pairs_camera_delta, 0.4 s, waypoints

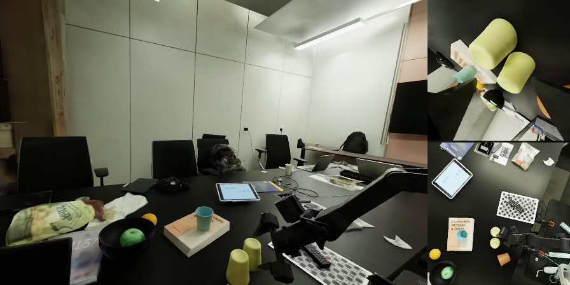R 145 355 568, -63 60 50, -2 62 -78, 86. Camera 518, 6 -99 -13

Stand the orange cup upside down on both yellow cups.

position x=-10 y=+6 z=-50 rotation rx=+29.7 ry=-33.9 rz=-23.6
